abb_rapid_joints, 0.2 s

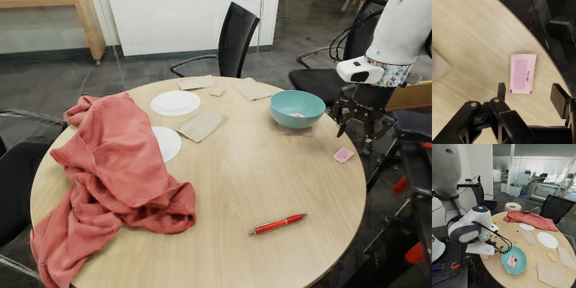R joints -29 16 3 -164 -40 179 -48, 311 -85 63, 0 0 -100, -88 47 0, 55. Camera 453 497 459, 30 -70 -65, -92 -39 -1
MoveAbsJ [-29.1,15.6,3.1,-163.7,-40.3,179.4,-48.4], vmax, fine, tool0;
g_MoveTo 55.2;

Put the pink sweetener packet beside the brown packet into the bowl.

MoveAbsJ [-23.8,18.4,-2.2,-162.9,-42.0,182.1,-46.2], vmax, fine, tool0;
g_MoveTo 54.8;
